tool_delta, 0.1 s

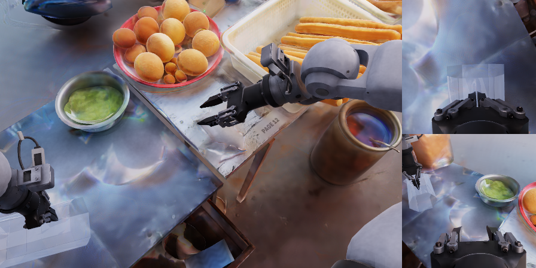R 4 594 399, -76 64 11, 15 0 99, 47. L -355 751 196, 3 100 0, 26 -1 -96, 3. Camera 856, 0 86 50, 100 0 0

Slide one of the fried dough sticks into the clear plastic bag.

R507506492500502499501 L494498500501499498497
